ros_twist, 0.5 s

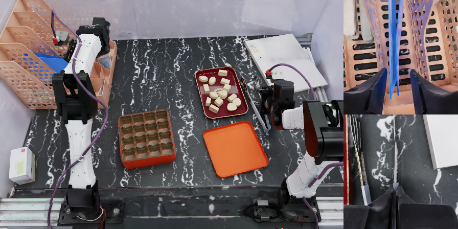R 400 -298 20, 82 4 -57, 6 -100 0, 3. L 508 411 121, 15 83 -54, 99 -13 7, 36. Camera -222 25 929, 53 2 -85, 0 -100 -3

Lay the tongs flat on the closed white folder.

right_twist: {linear: {x: -0.001, y: 0.000, z: 0.007}, angular: {x: 0.00, y: -0.02, z: 0.00}}
right_gripper: {position: 0.000}
left_twist: {linear: {x: -0.004, y: -0.003, z: -0.001}, angular: {x: 0.00, y: 0.00, z: 0.02}}
left_gripper: {position: 0.038}
